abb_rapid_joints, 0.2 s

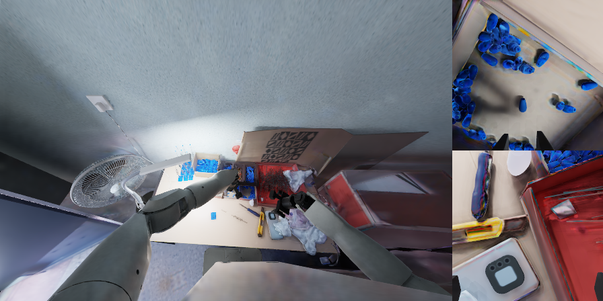R joints 8 -44 27 98 6 -32 44, 387 -236 137, 16 38 -91, 91 -42 -1, 89. L joints 39 15 -81 -53 -48 -13 57, 526 19 38, 1 0 -100, -47 88 0, 18. Torso joints -65. Base. Camera 162 59 984, 60 0 -80, 0 -100 0
T_ROB_R: MoveAbsJ [8.4,-44.4,27.5,97.9,6.4,-32.0,43.9], vmax, fine, tool0;
T_ROB_R: g_MoveTo 89.0;
T_ROB_L: MoveAbsJ [39.5,15.1,-81.5,-53.2,-48.5,-13.1,56.5], vmax, fine, tool0;
T_ROB_L: g_MoveTo 18.4;
Set_torso [-65.0];
Set_base [0.0,0.0,0.0];

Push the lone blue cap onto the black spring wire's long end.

T_ROB_L: MoveAbsJ [39.4,14.8,-82.0,-52.5,-49.0,-13.7,55.7], vmax, fine, tool0;
T_ROB_L: g_MoveTo 19.0;
Set_base [-0.2,0.1,0.0];
